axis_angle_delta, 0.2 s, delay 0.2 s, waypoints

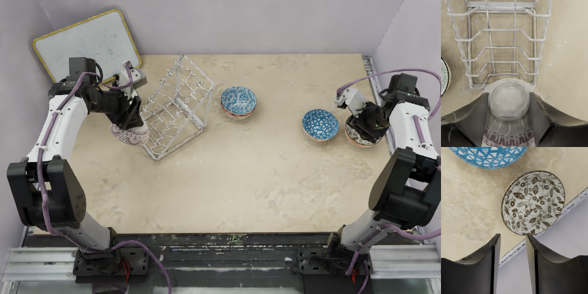R 352 -425 126, 41 12 -90, 77 -58 28, 30. L 370 249 178, 41 -59 -70, -78 -62 6, 48. Camera -165 15 963, 48 -1 -87, 0 -100 1

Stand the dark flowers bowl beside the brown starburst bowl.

right position: -1.4 0.4 -1.4; rotation: 0.49 0.79 0.38 3.1; gripper: 3.1
left position: 0.8 0.7 -0.5; rotation: 0.79 -0.49 0.38 2.8; gripper: 0.5
